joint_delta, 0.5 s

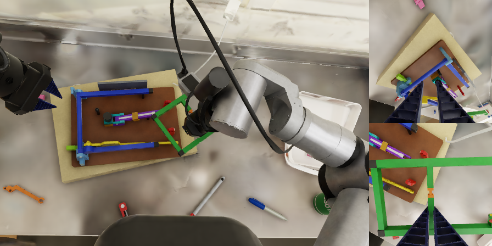R joints -73 -55 50 -111 -75 93 -59, 394 -128 161, 22 11 -97, 61 -79 4, 10. L joints -55 69 -35 -88 95 82 1, 433 235 154, 11 -32 -94, 85 -45 26, 25. Camera 142 10 878, 32 -13 -94, 1 -99 14

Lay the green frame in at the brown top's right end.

R423621570569530501682490 L505526495444477507562501
